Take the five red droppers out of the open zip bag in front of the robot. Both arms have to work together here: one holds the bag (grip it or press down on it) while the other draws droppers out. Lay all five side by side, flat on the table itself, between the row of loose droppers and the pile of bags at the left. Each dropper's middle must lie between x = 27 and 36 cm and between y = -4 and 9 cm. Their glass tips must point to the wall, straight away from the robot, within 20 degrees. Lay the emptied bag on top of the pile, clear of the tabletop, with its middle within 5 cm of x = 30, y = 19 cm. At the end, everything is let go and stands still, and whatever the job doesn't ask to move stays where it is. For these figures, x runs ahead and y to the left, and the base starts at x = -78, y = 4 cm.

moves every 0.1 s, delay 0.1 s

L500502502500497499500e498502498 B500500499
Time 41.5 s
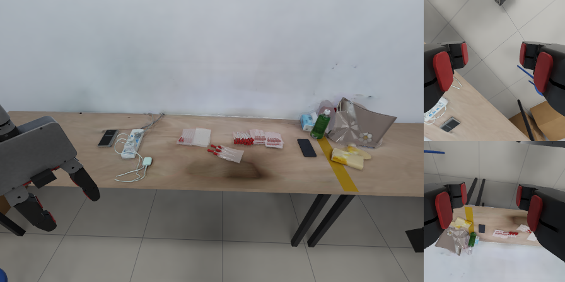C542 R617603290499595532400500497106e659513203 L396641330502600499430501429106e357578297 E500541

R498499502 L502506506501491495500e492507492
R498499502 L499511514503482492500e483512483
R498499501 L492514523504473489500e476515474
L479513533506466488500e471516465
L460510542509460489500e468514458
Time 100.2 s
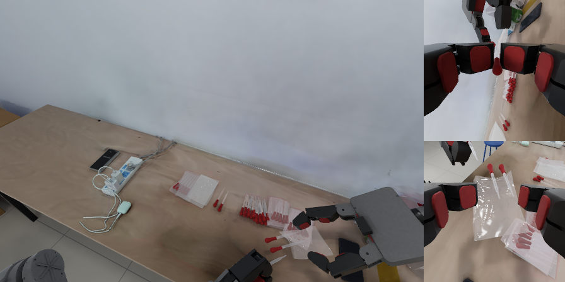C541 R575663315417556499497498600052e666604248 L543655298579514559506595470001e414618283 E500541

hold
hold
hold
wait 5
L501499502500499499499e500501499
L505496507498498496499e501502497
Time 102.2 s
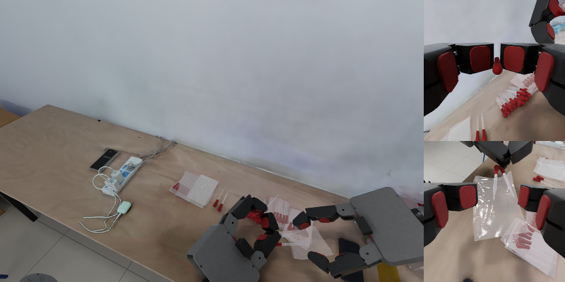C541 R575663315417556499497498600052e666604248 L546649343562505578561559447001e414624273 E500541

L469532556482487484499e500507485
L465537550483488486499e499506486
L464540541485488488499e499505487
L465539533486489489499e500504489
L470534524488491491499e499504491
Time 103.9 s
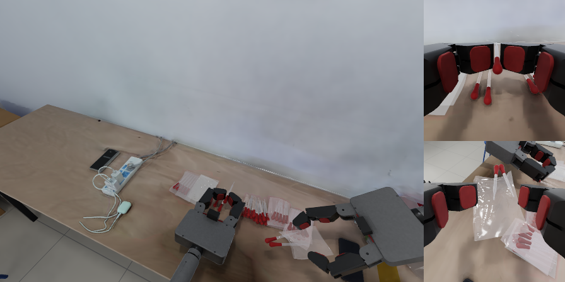C541 R575663315417556499497498600052e666604248 L520682376540522589590510457002e415628263 E500541

L502511500
L502512500
L501513500
L501513499
L502511500
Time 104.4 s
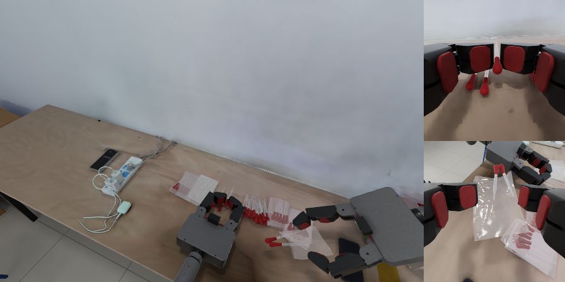C541 R575663314417556499497498600052e666604248 L520689376540522589590510457002e420628262 E500541

L502504500500500500529
L501500500500500500529
L500498500500500500527
L500497500
L500493500
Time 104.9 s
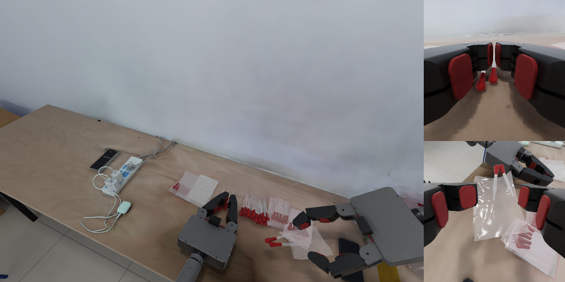C541 R575663314417556499497498600052e666604248 L522691376541523589590509456028e421627262 E500541

L499489500
L499487500
L499487500500499500505e493498507
L496488499500500500540e490499507
L492489499500500500540
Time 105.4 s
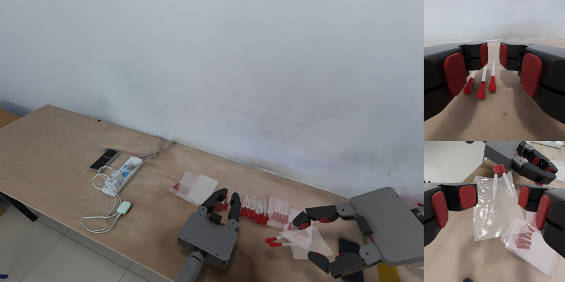C541 R575663314417556499497498600052e666604248 L522685375541522589590509457046e418628263 E500541

L491489499501500500540
L493491499500500501534
L496496499500500501514
hold
hold
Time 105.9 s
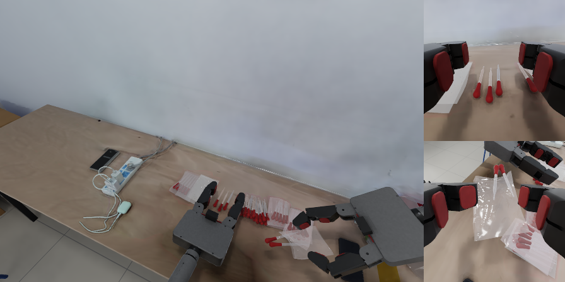C541 R575663315417556499497498600052e666604248 L518680375540522589590510457106e412628264 E500541

hold
hold
L507492498503503502500e499499503
L523473492513511509500e493496512
L542454477525521517500e485491522
L553450455533529523500e478487529
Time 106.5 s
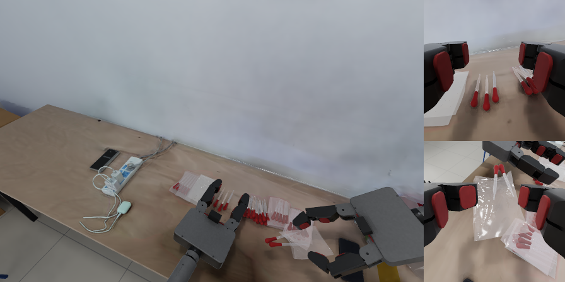C541 R575663315417556499497498600052e666604248 L525673371549515586582525449106e410627267 E500541

L551463433538533526500e473483533
L539484416539534527500e472479533
L521507408537533527500e471477531
L502522415531528523500e474478525
L491525433524522517500e480482518
